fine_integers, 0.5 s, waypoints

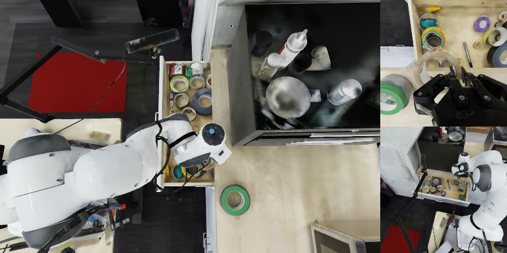R 551 160 106, 0 0 -100, 1 100 0, 16. Camera 481 37 1091, 0 22 -97, 100 -1 0
55122,15954,10565,152,31372,-33,1591

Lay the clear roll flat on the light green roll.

65465,1433,14039,117,31408,-7,0
